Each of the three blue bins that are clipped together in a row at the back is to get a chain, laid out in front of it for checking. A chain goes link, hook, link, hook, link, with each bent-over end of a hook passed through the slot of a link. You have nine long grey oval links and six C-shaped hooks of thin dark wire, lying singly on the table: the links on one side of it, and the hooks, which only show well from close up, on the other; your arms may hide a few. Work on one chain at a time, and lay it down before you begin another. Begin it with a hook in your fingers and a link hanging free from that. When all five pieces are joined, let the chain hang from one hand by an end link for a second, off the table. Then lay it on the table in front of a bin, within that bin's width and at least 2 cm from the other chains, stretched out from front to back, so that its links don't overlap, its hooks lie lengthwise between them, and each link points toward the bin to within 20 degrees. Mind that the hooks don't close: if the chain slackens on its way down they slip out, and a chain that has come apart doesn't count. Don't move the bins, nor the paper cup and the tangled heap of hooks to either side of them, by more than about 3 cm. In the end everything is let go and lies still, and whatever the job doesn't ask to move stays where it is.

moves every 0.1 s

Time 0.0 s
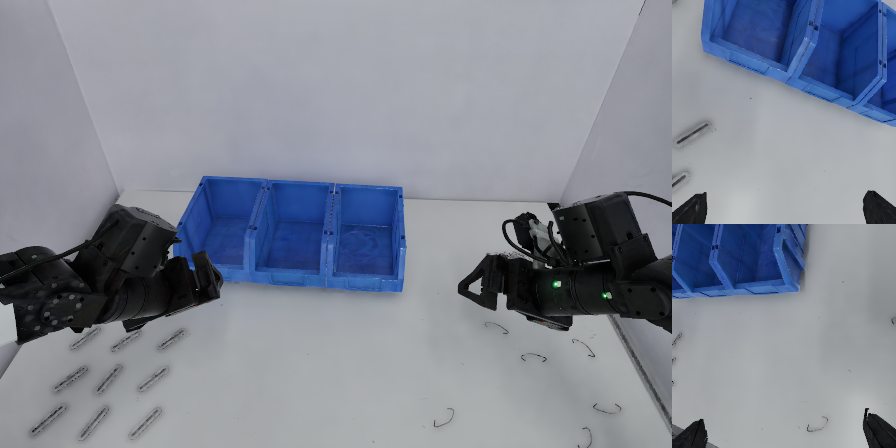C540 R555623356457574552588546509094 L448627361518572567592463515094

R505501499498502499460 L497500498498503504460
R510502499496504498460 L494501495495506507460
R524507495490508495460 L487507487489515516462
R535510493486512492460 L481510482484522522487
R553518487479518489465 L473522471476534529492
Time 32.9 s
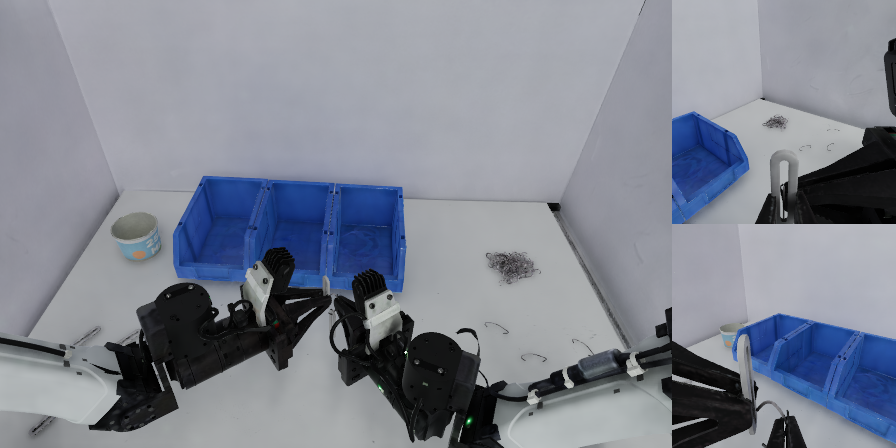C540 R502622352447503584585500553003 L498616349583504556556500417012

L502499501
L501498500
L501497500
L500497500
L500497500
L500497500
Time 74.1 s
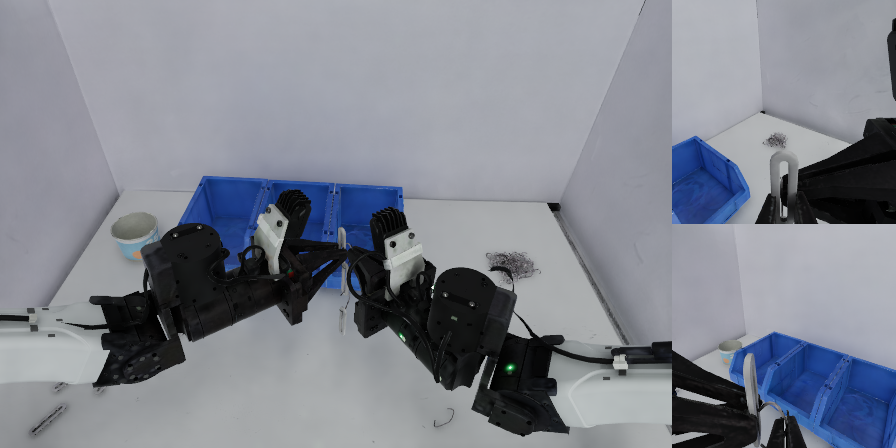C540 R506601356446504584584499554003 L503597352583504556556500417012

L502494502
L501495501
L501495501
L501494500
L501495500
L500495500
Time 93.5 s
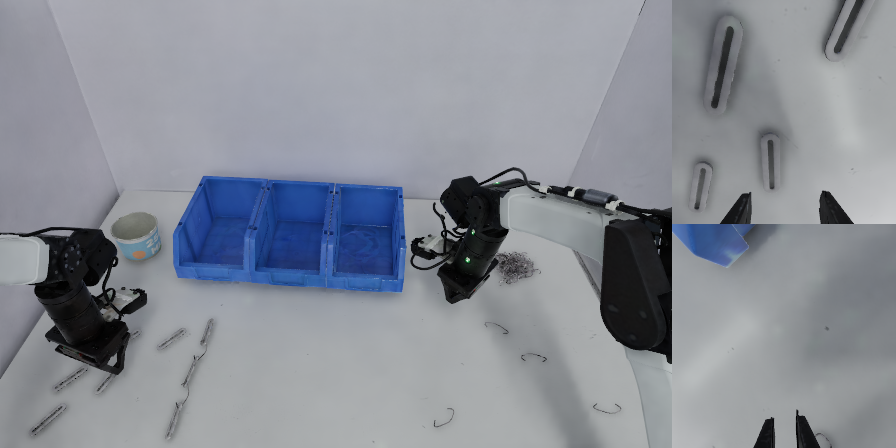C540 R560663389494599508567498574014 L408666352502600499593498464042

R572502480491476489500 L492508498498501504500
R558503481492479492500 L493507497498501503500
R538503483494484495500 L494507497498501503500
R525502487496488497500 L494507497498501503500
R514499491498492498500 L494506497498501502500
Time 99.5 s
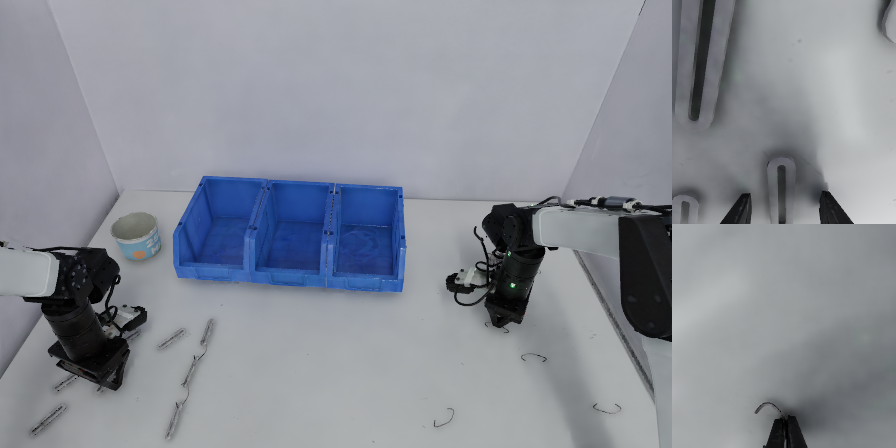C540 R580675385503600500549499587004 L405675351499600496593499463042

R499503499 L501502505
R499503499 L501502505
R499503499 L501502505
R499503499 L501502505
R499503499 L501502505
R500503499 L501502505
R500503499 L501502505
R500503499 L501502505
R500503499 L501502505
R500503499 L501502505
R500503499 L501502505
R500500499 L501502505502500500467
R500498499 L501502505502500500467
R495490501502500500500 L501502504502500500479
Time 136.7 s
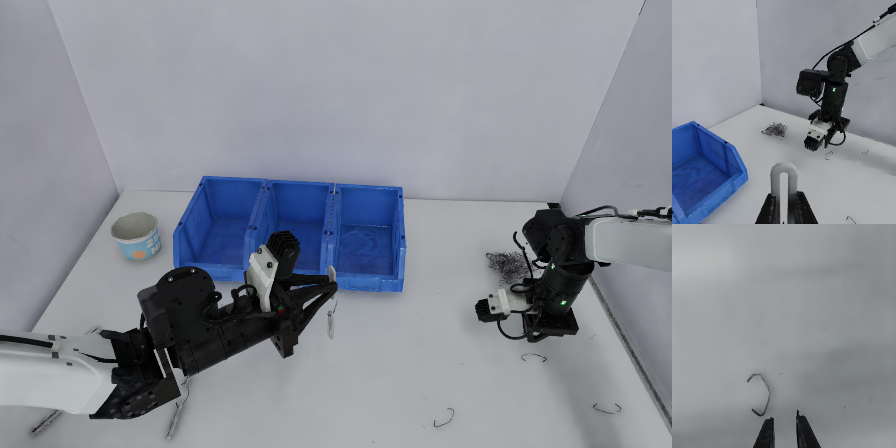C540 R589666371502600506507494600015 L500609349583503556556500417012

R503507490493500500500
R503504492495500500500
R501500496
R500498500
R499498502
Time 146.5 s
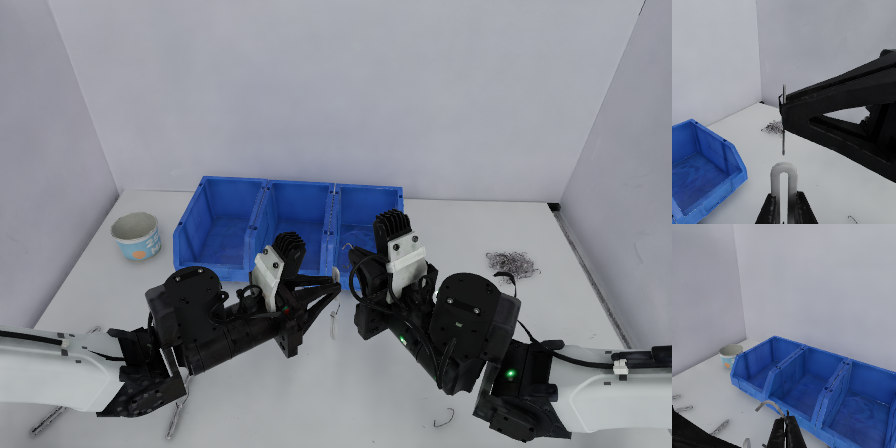C540 R506601355447501585585500553003 L501611350583504556556500417012

R501506500 L505495503
R500506500 L504496503
R500506500 L504496503
R501506500 L504496502
R500505500 L503496502
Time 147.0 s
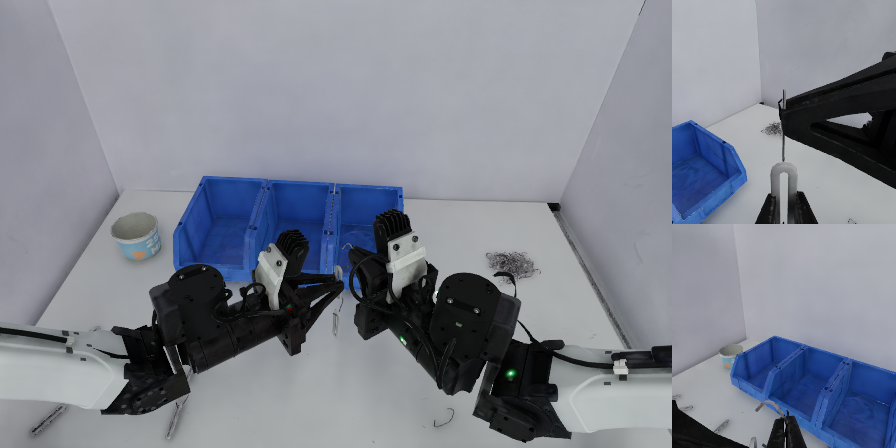C540 R506601355447501585585500553003 L502610351583504556556500417012

R500505500 L501497501
R500505500 L500497501
R500504500
R500504500
hold
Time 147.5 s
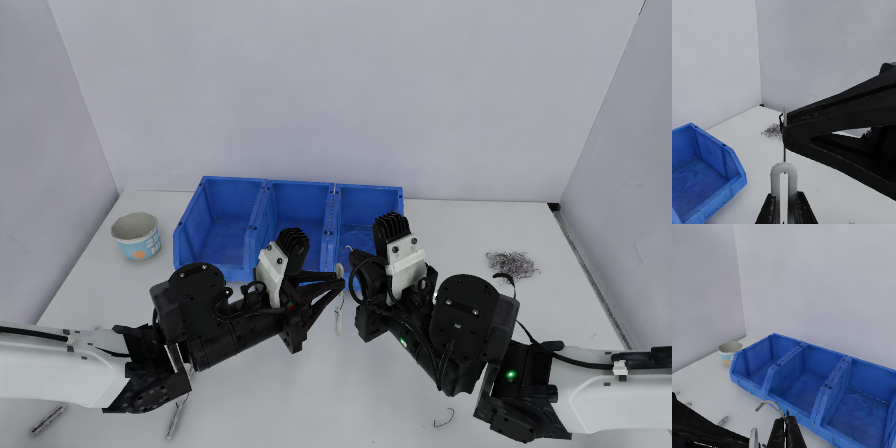C540 R506602355447502584585500553003 L502609351583503556556500417012

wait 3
L501500500
hold
L502500501
L503499502
L503500502
L503500502
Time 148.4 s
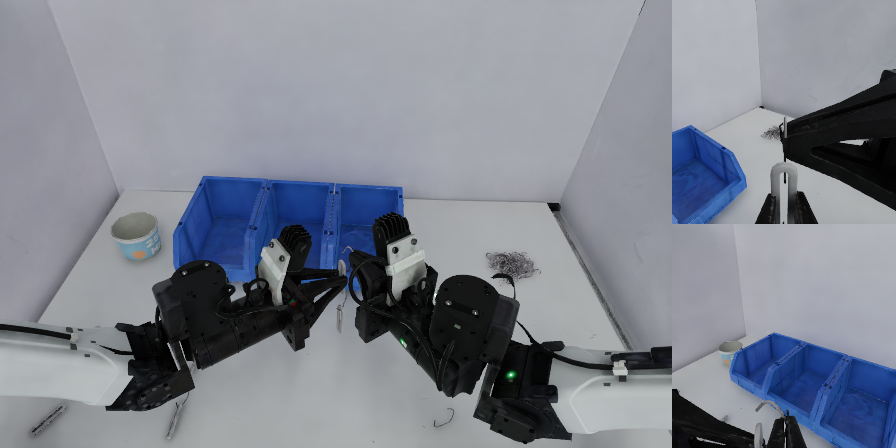C540 R506602355447502584585500553003 L503608351583502556556500417012

L501501501
L501502501
L500502500
L500502500
L500503500
L500503500
L500503500
L500502500
L500502500
L500502500
hold
L500502500
L500502500
hold
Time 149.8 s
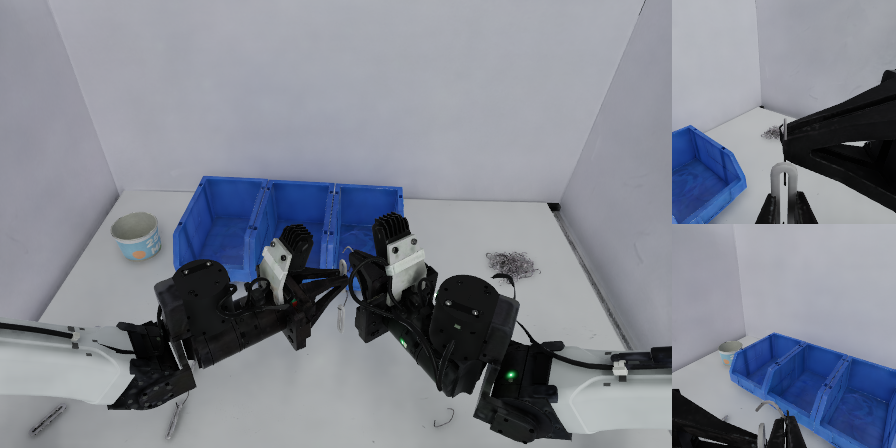C540 R506602355447502584585500553003 L503609352583503556556500417012

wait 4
L501501500
hold
L502502501
L502502502
L503502502
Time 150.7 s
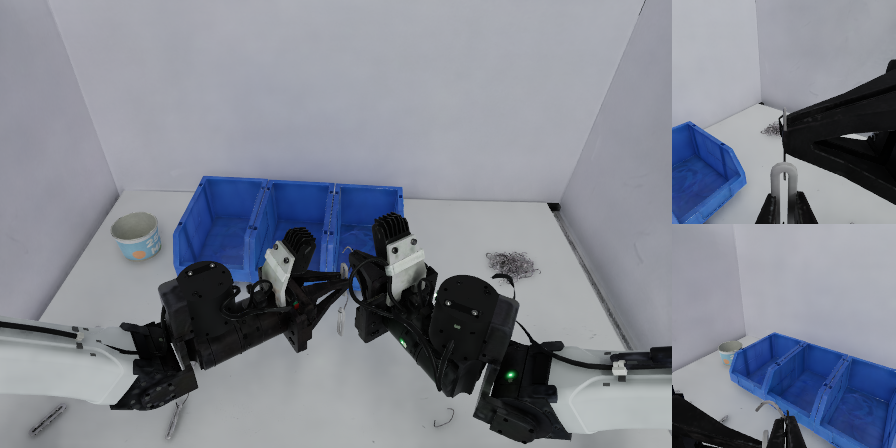C540 R506602355447502584585500553003 L504611352583505556556500417012

L503501502
L502500501
L501499501
L501499500502500497500
L500499500
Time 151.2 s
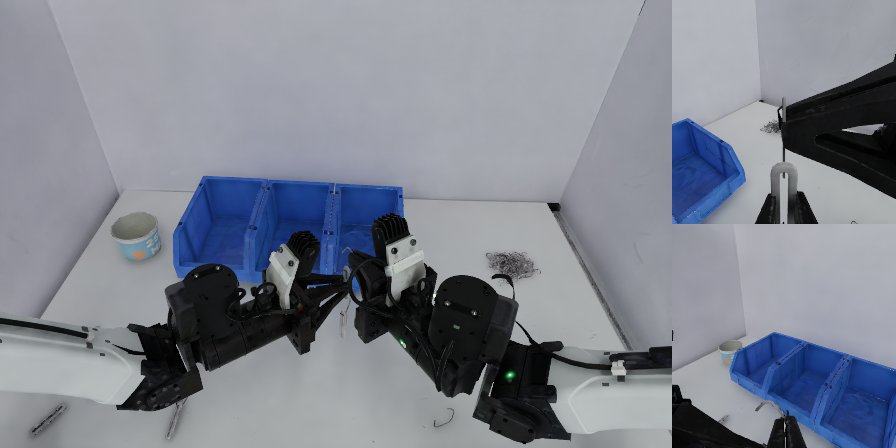C540 R506602355447503584584499554003 L505612353583505556556500417012

L500498500
L499498500
L499498499
L499498499
L499498499
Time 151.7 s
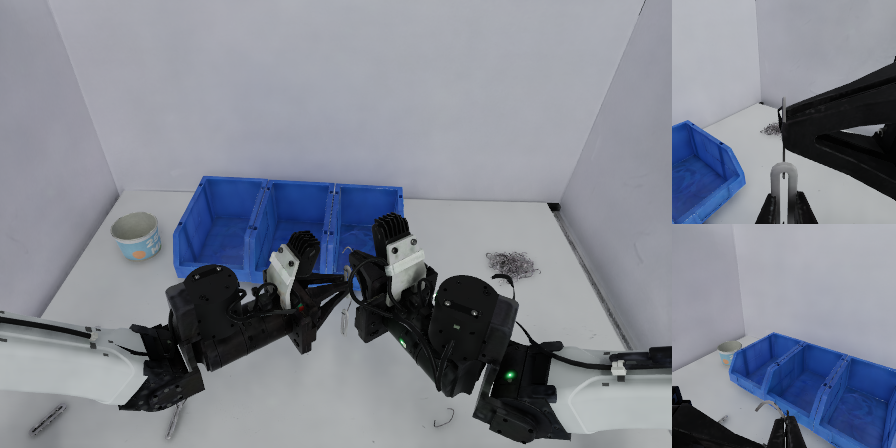C540 R506602355447502585585500553003 L505612353583504556556500417012

L498498499
L498500499
L498501499
L498503499
L499504499
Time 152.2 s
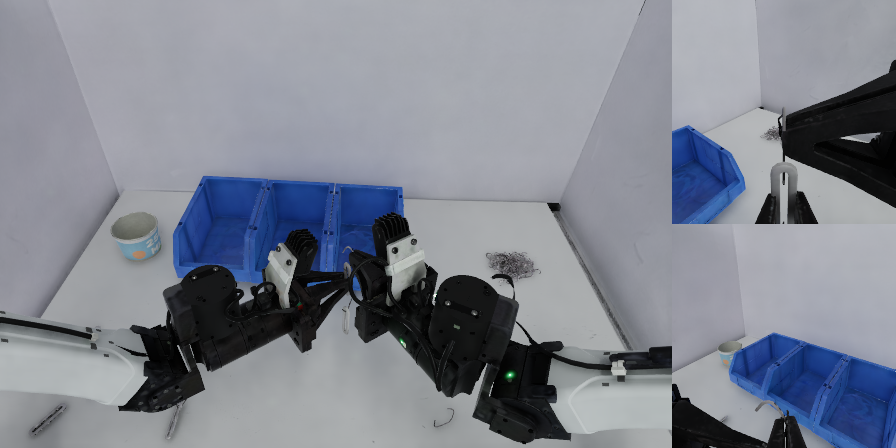C540 R506602355447502585585500553003 L505611353583502556556500417012

L499504499
L499502500
hold
hold
hold
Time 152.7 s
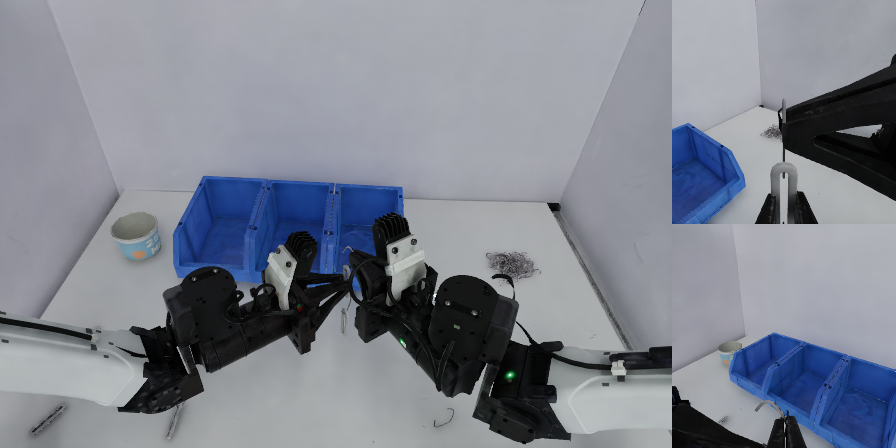C540 R506602355447502585585500553003 L505612352583502556556500417012

L500500499499500501512
L500501499499500501512
L500500499499500501509
hold
hold
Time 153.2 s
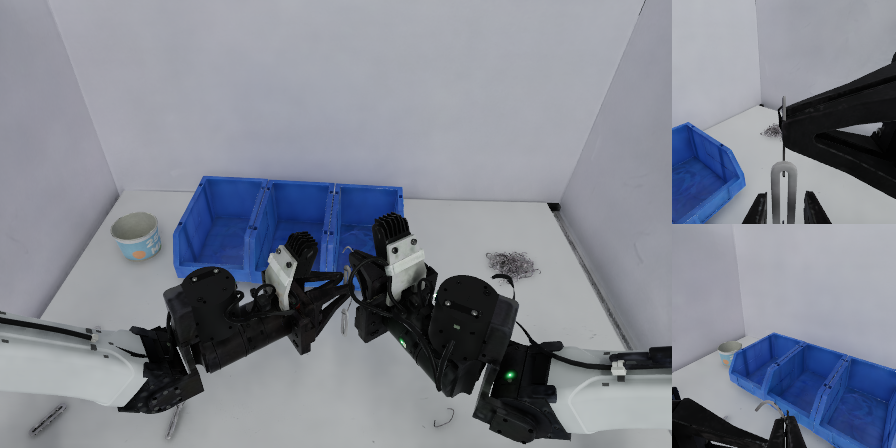C540 R506602355447502585585500553003 L505612352583503556556500417024

hold
L498498499
L496496498
L490496495
L484497492
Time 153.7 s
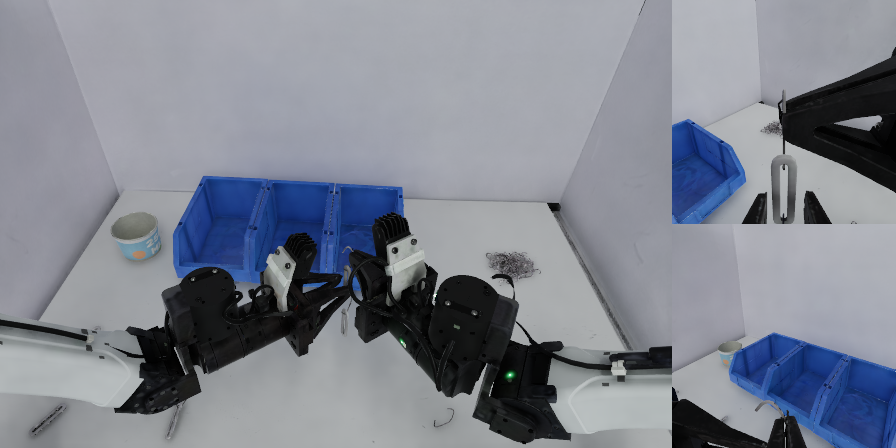C540 R506602355447502585585500553003 L503613352583504556556500417024

L476502498500498504518
L472504505499496508518
L465511523496492516512
L459521537494489523500
L453536552489487533500
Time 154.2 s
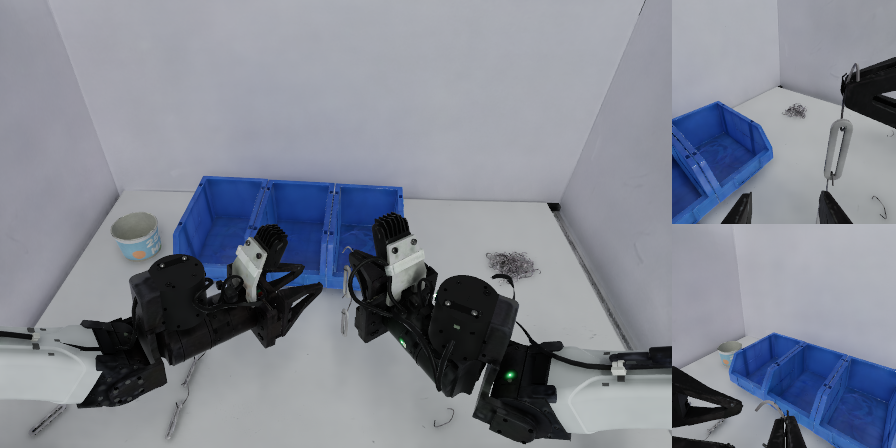C540 R506602355447502585585500553003 L490615357575517564564504423041

L450541561486487538500
L442544559482488541500
L434552553478489542500
L424566538472491543500
L417571527467493542500
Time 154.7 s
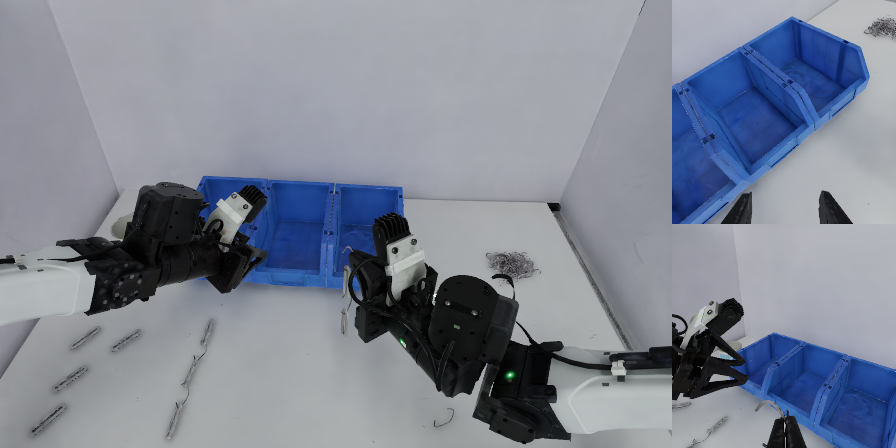C540 R506602355447502585585500553003 L465626382545557569574520436041

L411569512464495538500
L408563502462496534500
L408561486460497528500
L409560475458498524500
L416559465458499519500
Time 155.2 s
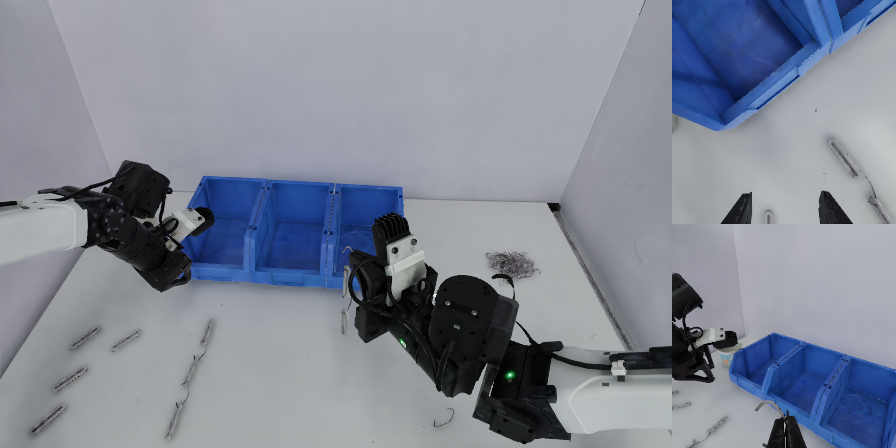C540 R506602355447502585585500553003 L433644385513589544575521437041

L423556461459500515500
L440551462464501510500
L453545465469502506500
L471535473478502503500
L482527481485503501500
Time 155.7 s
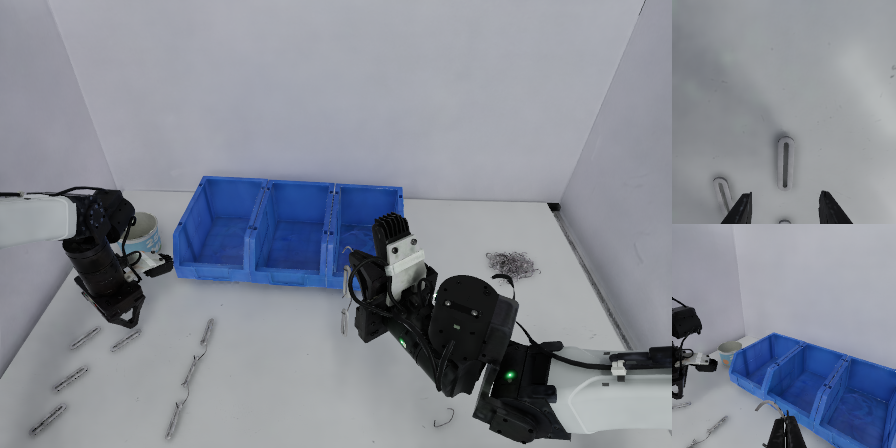C540 R506602355447502585585500553003 L408663374499600505576504435041

L492518489491503500500
L497516491493503500500
L498514491494502500500
L499512492494501500500
L499511492494501500500
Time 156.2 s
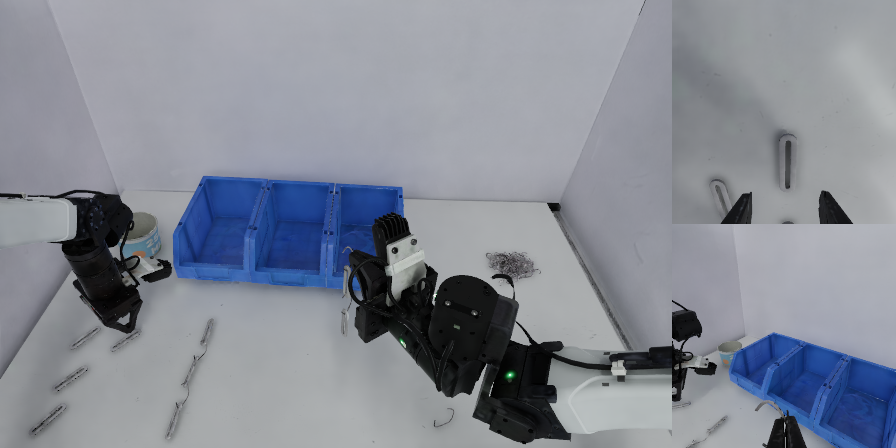C540 R506602355447502585585500553003 L407665373499600502575503434041

L499511492494501500500
L499511492494501500500
L499510492495501500500
L499508493495501500500
L499505494497500500500
L499502495
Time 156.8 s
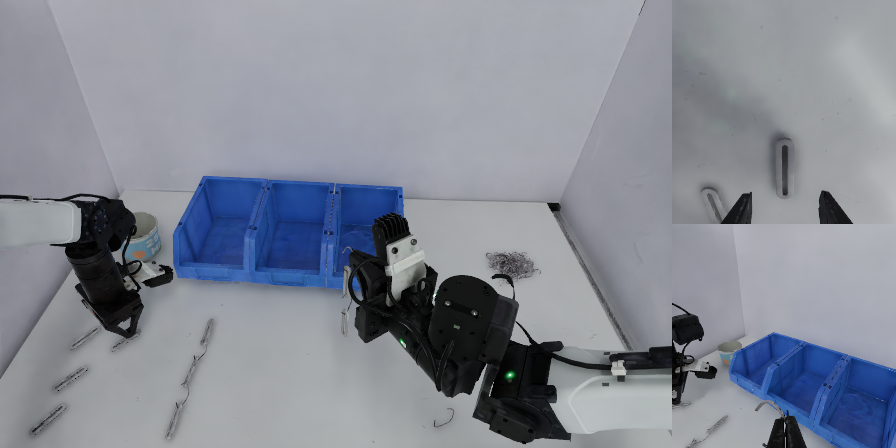C540 R506602355447502585585500553003 L407667373499600500575501433041

L499501497
L499500497
L500500497
L500500497
hold
hold
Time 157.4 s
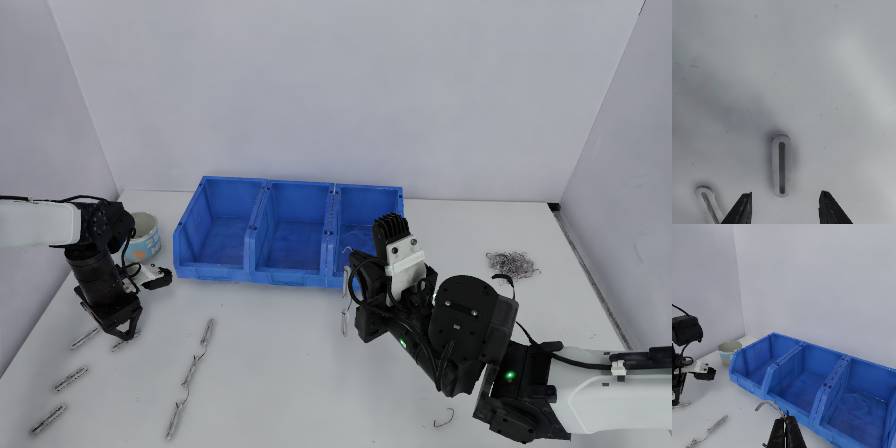C540 R506602355447502585585500553003 L406668371498600498575500434041

L501498501
L501498501
L501498501
L501498501
L501498501
L501498501
L501498501
L501498501
L501498501
L500499501
L500502501
L500505501
L499513501
L498520500
L498522502
L498522504
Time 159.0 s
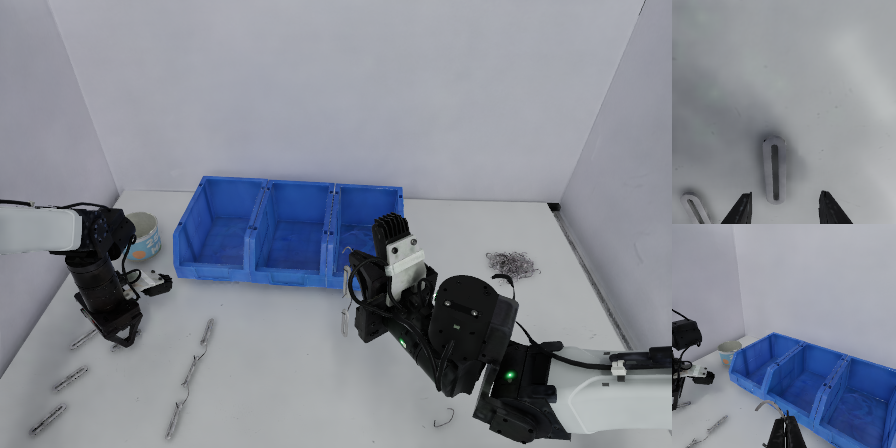C540 R506602355447502585585500553003 L406671370498600497575499434041

L498519505
L498516505
L499513504
L499511504
L499510503
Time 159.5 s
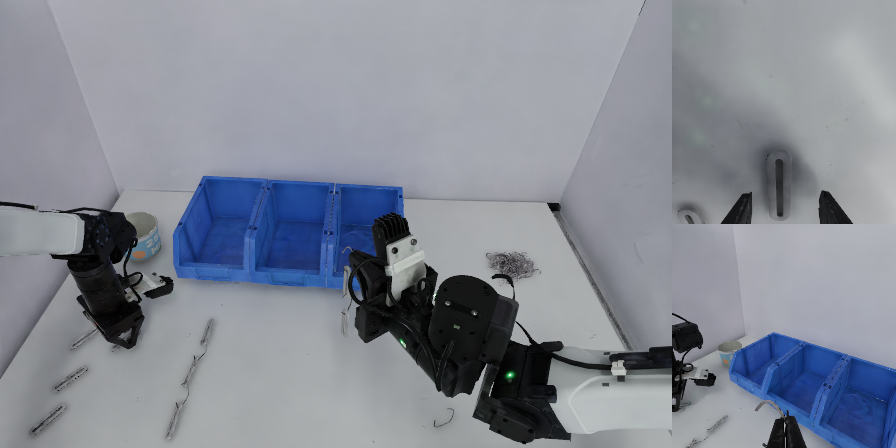C540 R506602355447502585585500553003 L406673371499600499575500434041

L499510502
L499510501
L499509501
L499506501
L499502501
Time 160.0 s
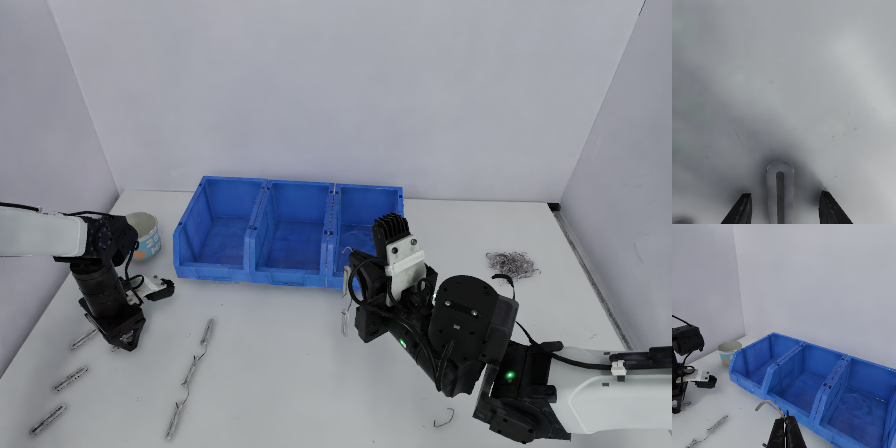C540 R506602355447502585585500553003 L406675371499600498575500434041

L499502501
L499502501500500500468
L499502501500500499468
L500502500499500499479
L500502498
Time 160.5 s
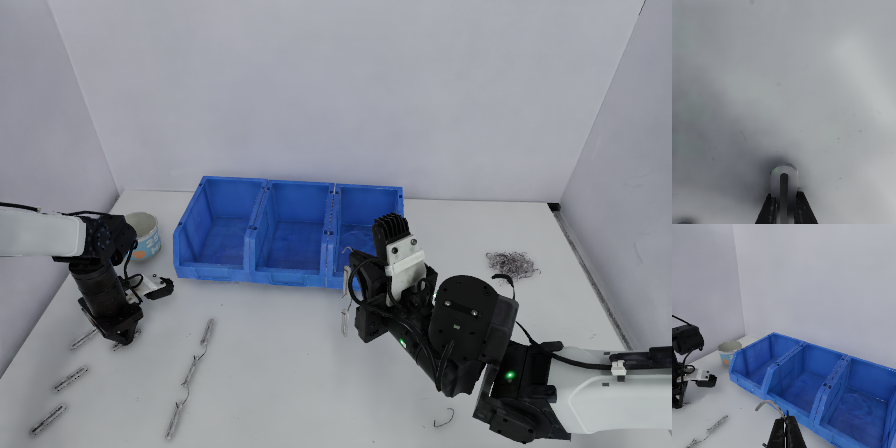C540 R506602355447502585585500553003 L406675371499600499575500434012

L500502498
L500501498
L500502498
L500502498
L500499498
L500496498
L506488501501501500500
L511479504504502500500
L527464511512503498500
L540450518519503496500
L563433523529505492500
L577426526535505488500
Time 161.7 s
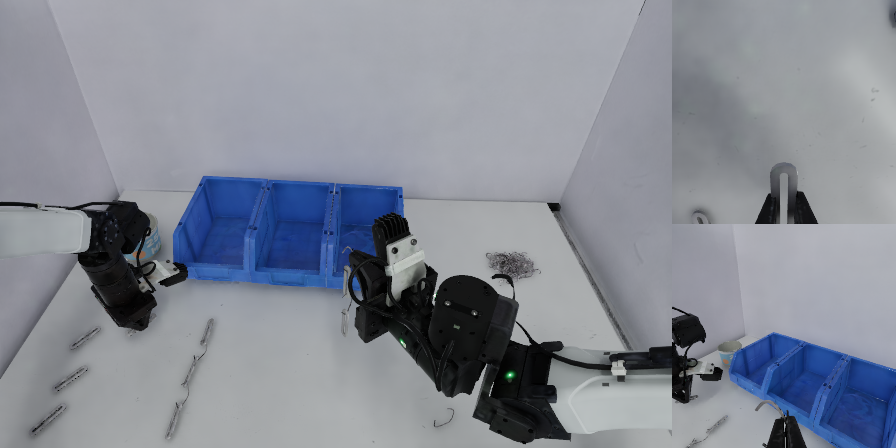C540 R506602355447502585585500553003 L417665375502599513572508431012

L588426521538505483500
L593427519539505478500
L595427509539505473500
L596423503539505468500
L594418491537506463500
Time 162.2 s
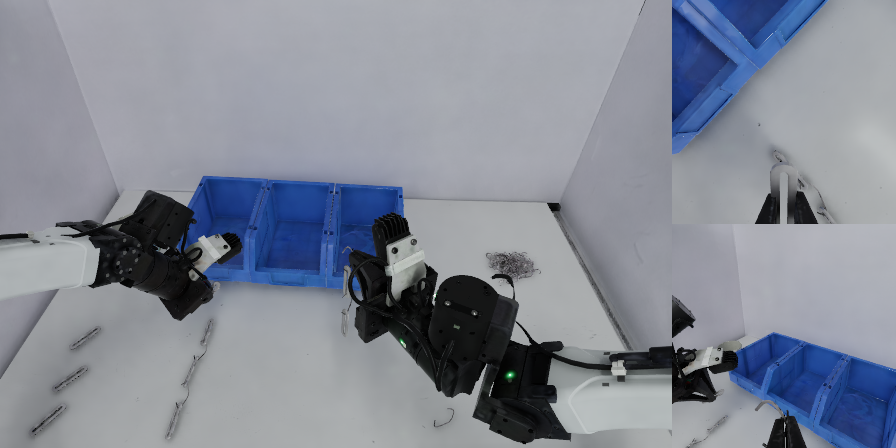C540 R506602355447502585585500553003 L450646375527583548566520428012

L593412483535507459500
L586408470532508454500
L580404460530510450500
L569404451526511449500
L562401447523512448500
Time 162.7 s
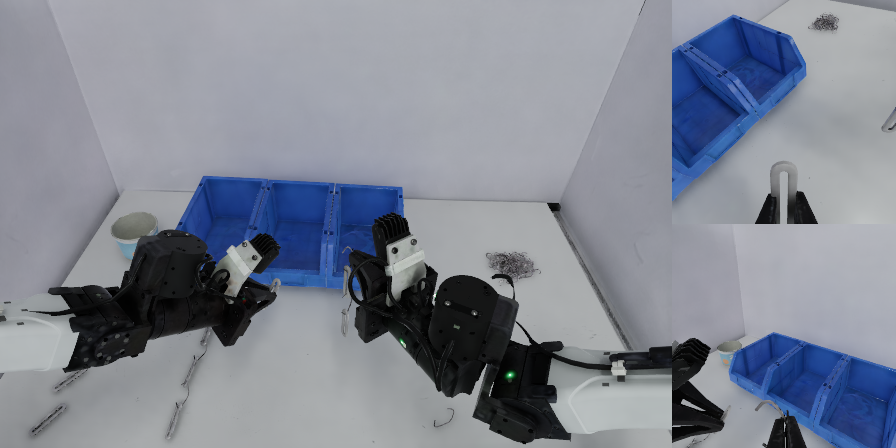C540 R506602355447502585585500553003 L479627359564547560562514423012

L553407455518511452500
L546413463515509456500
L536428481511505465500
L530443492508503473500
L523460502506500481500
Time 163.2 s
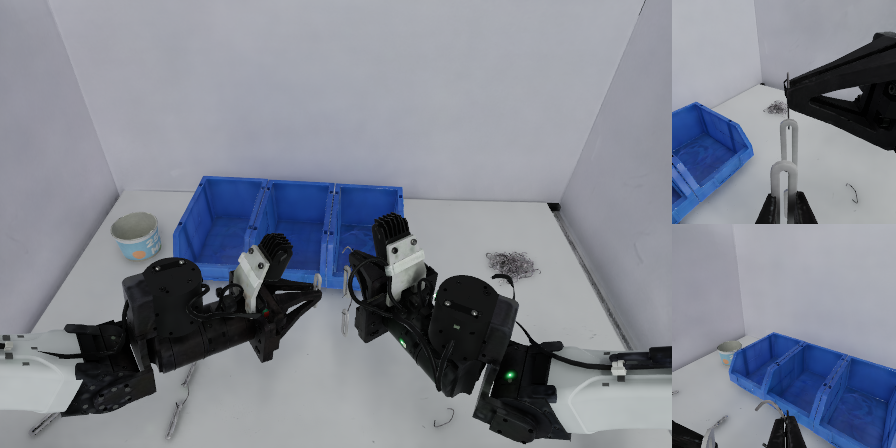C540 R506602355447502585585500553003 L495612348582516555555503416012

L519463507505499486500
L515458506506499486500
L511455504506499487500
L507459501505499488500
L505463500505499489500
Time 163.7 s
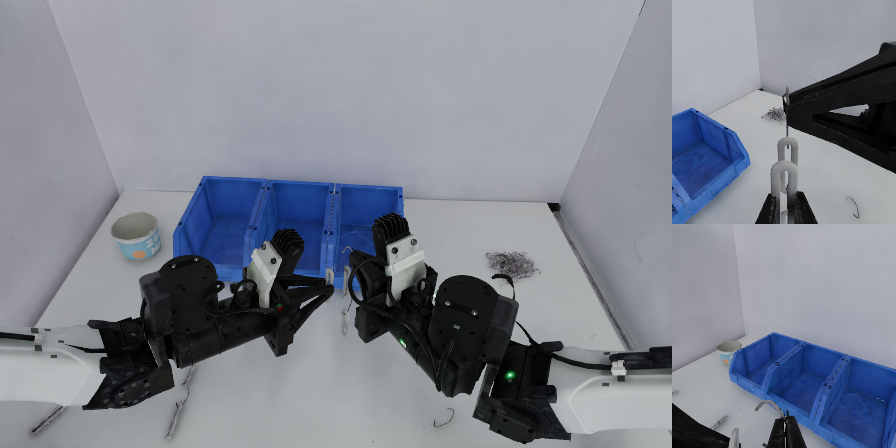C540 R506602355447502585585500553003 L499611350583513555555502416012

L505465500504499489500
L504465500504499490500
L504466500504499490500
L504469500504499491500
L502477499503499493500
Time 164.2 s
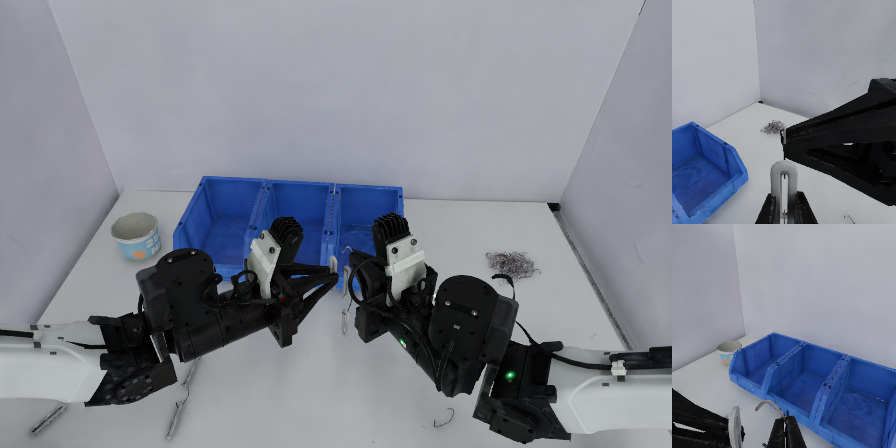C540 R506602355447502585585500553003 L500605350583506555555500417012

L500487500502499496500
L498494500
L498497500
L499499500
L499499499
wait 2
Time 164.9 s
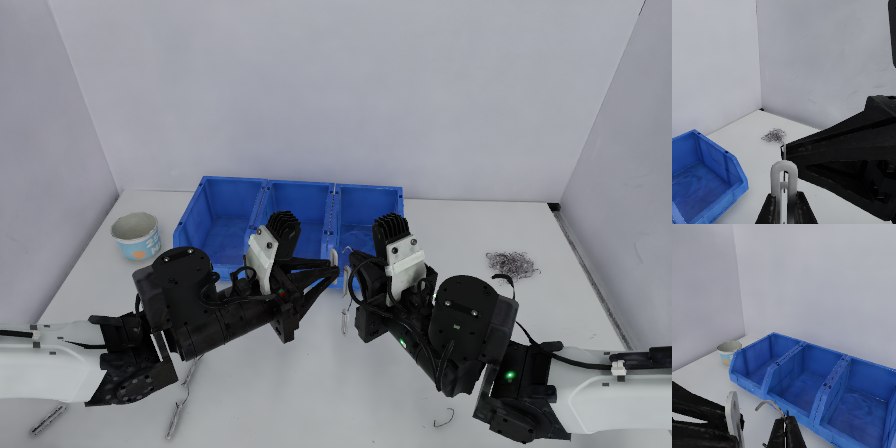C540 R506602355447502585585500553003 L500602350583503556556500417012

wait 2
L500502500
L500503500
L500503500
R499499500 L500500500
R499499501 L500498500
L500490500
L500484500
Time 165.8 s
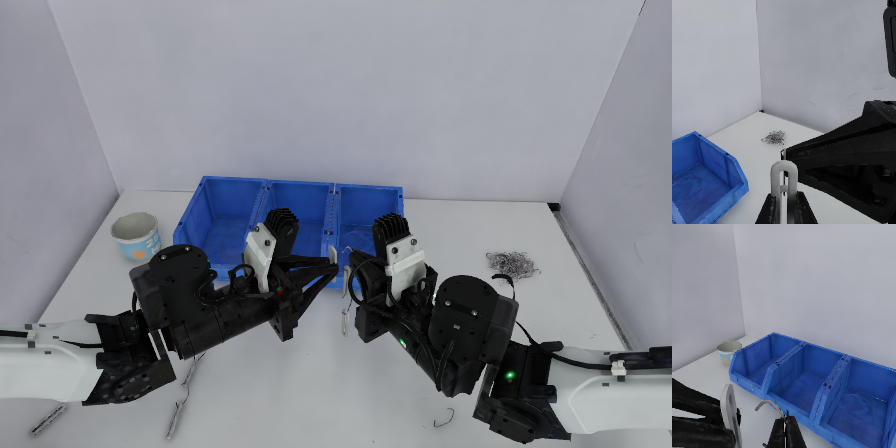C540 R506602355447502585585500553003 L500601350583502556556500417012

L501479501
L501480501
L503490502
L504499503498500503500
L505506503498500504500
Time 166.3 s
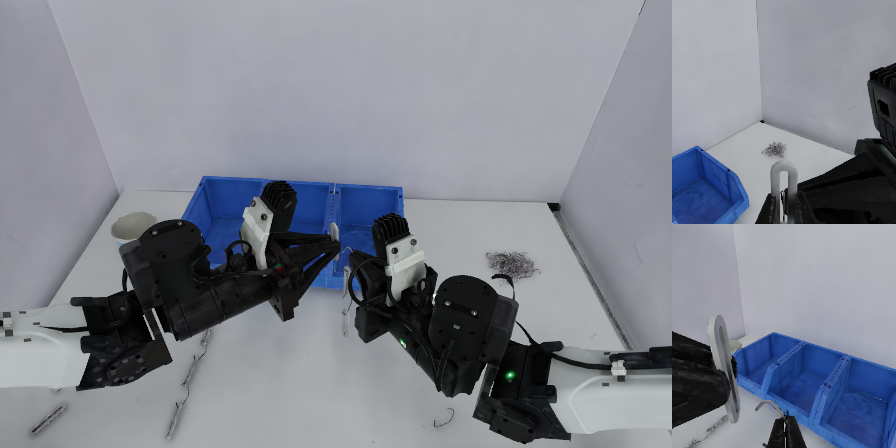C540 R506602355447503585585499553003 L500592350583499556556500417012

L505508503498500504500
L505508503498500503500
L504509503498500503500
L504510503498500503500
L504511503498500503500
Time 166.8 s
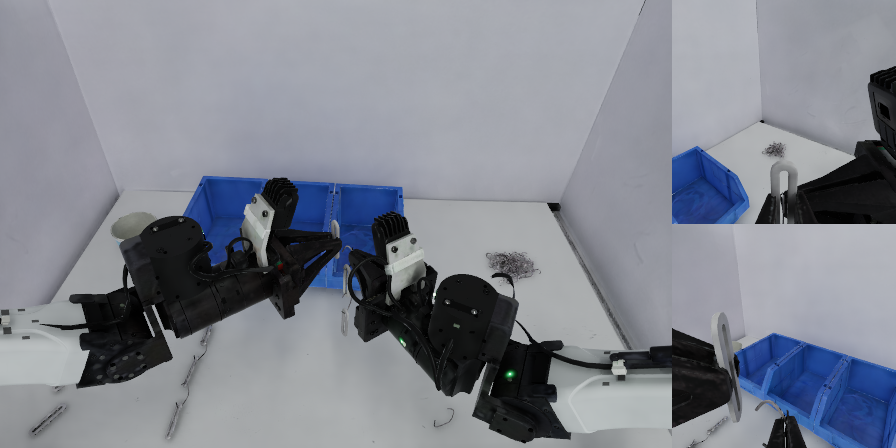C540 R506602355447502585585500553003 L501591350583500556556500417012

L504511503498500503500
L504510502498500503500
L503509502499500503500
L501505501
hold
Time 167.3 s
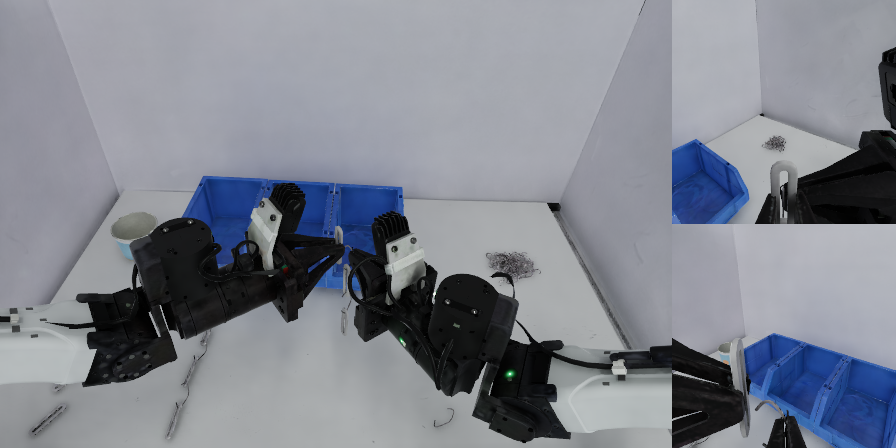C540 R506602355447502585585500553003 L502594351583503556556500417012

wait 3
L500499500
R499501501 L500499501
L501499501
L502500501
R499502500 L503500502
R499502500 L503501502
L503500502
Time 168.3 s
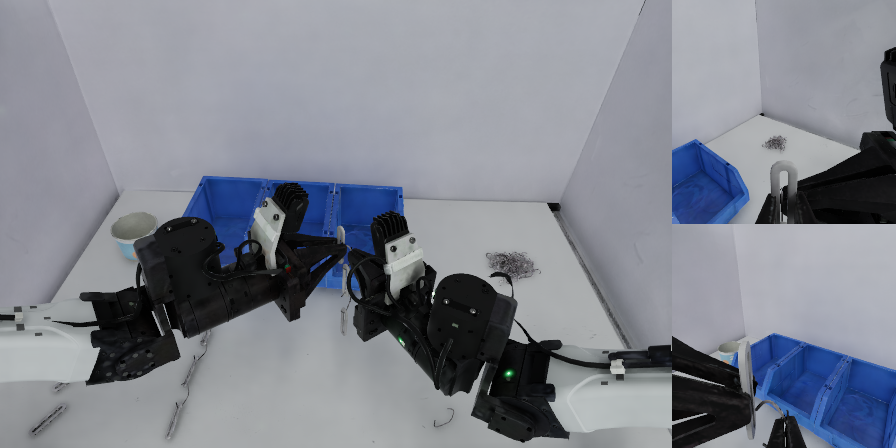C540 R506602355447502585585500553003 L502594351583504556556500417012

L502499502
L501499501
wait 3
L500498501
L500497501
L501495501
L501493501
L502492501
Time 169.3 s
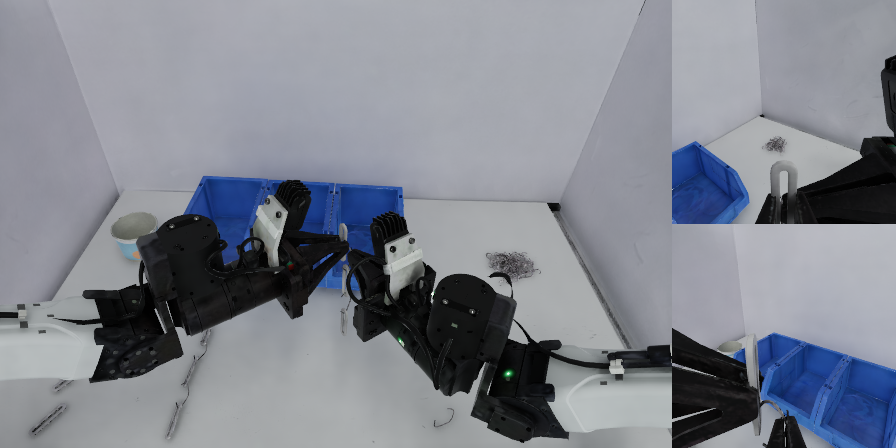C540 R506602355447502585585499553003 L503593352583503556556500417012

L502494501
L502497502
L502499502
L502499501
L501499501
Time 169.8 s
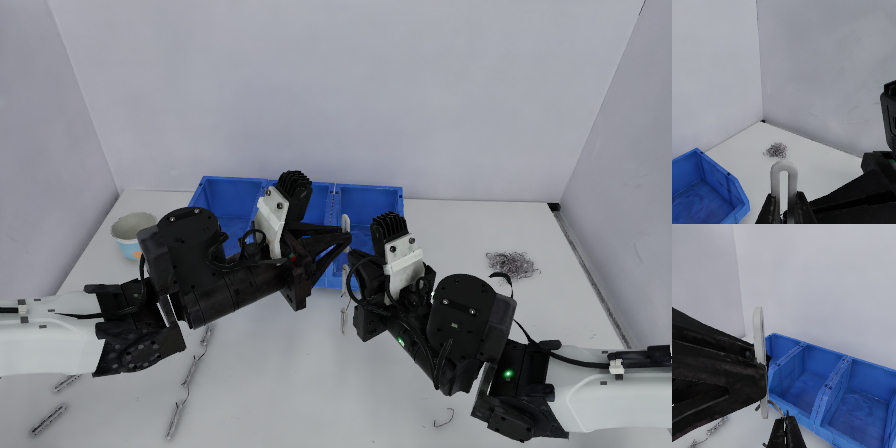C540 R506602355447502585585500553003 L504591352583501556556500417012

L501500501
L501500500
hold
hold
hold
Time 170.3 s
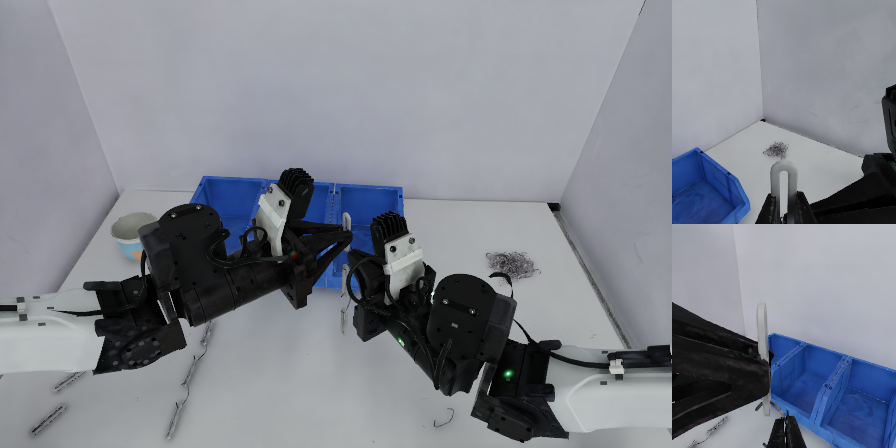C540 R506602355447502585585500553003 L504590353583502556556500417012

hold
R500500500500500500507
R500500500500500500507
R500500500500500500505
hold
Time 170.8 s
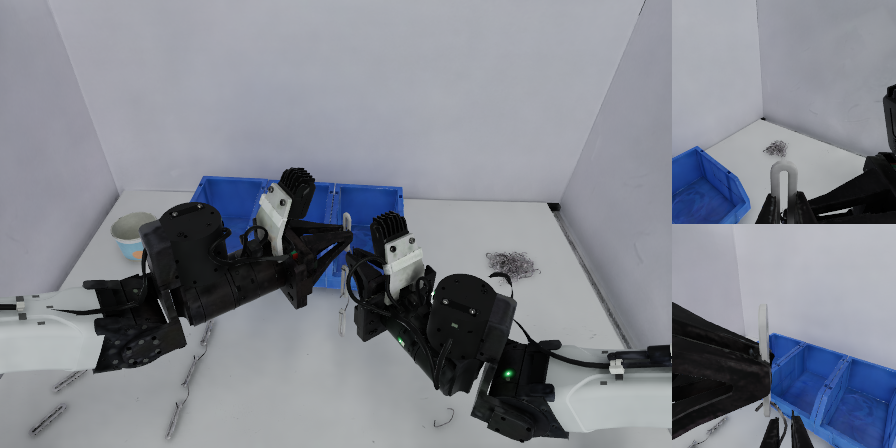C540 R506602355447502585585500553009 L504590353583503556556500417012

hold
hold
R501500499 L500498500
R502500498 L500497500
R504500494 L500497500
R507500491 L500497500
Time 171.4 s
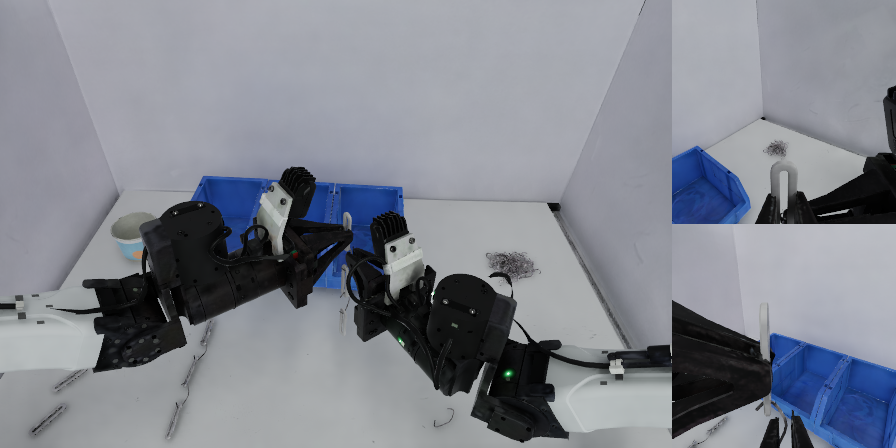C540 R506602355447502585585500553009 L504590353583503556556500417012

R509505487500499500527
R511510484500499500527
R511523486500500500519
R508530489
R506538493
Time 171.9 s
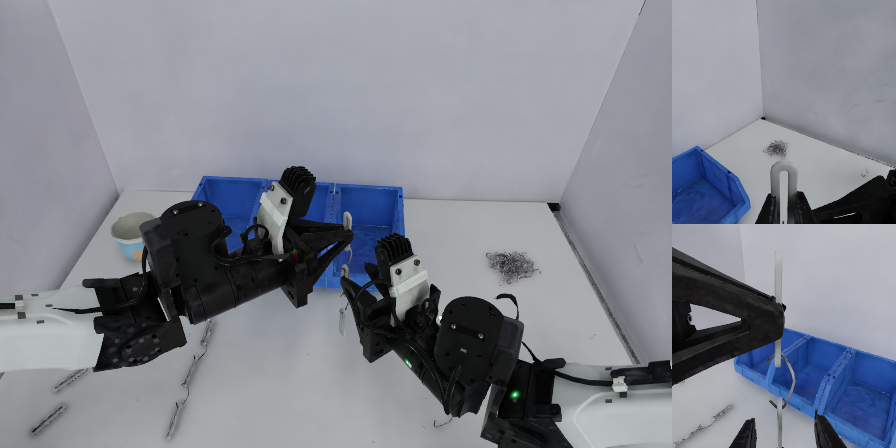C540 R507608351445503583583499555036 L504590353583503556556500417012

R504546495
R503550496
R503547496
R503541496501502503500
R504539497502502504500
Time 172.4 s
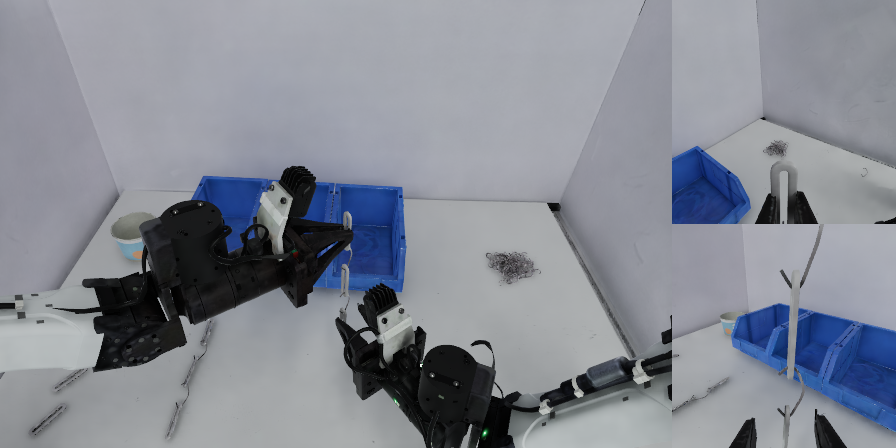C540 R506628350445506583583497555036 L504590353583503556556500417012

R504533498502502504500
R504527500502502504500
R502513504502502504500
R501503507502502504500
R499497510501502504500
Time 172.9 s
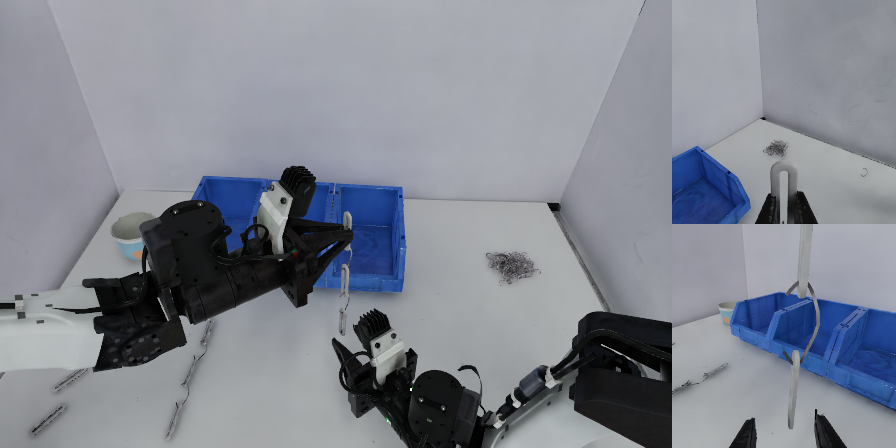C540 R505639350445505583583498555036 L504590353583503556556500417012

R496494511501501503500
R496495512501501503500
R499498511
R501502508
R502501504
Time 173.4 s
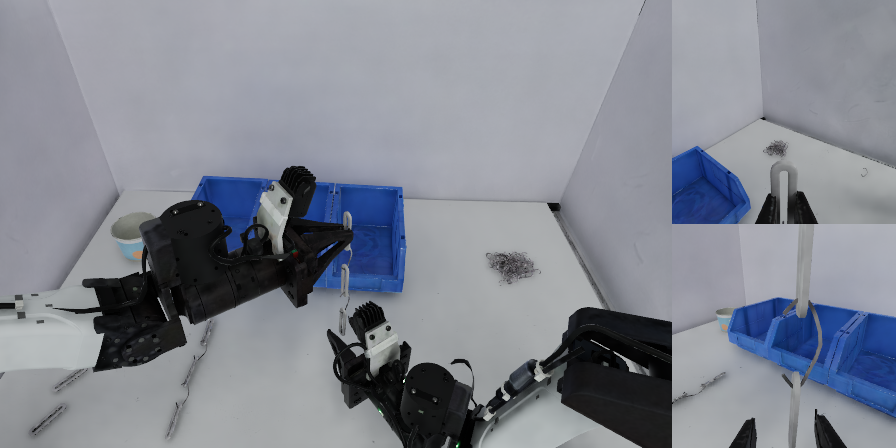C540 R503637353446503584584499554036 L504590353583503556556500417012

R502499503
R502499503
R502499503
R502499503
R501499502
hold
